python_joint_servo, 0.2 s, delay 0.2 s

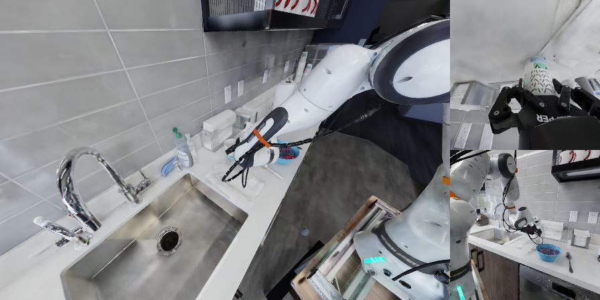R joints 19 31 3 -125 33 200 -22, 667 168 71, 63 8 -77, -12 99 0, 80. Camera 158 511 596, 66 -38 -65, -52 -85 -3
arm.servo_j([0.327, 0.543, 0.052, -2.184, 0.571, 3.483, -0.384])
arm.gripper.move(0.080)

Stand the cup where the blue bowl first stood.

arm.servo_j([0.369, 0.502, 0.010, -2.192, 0.593, 3.448, -0.391])
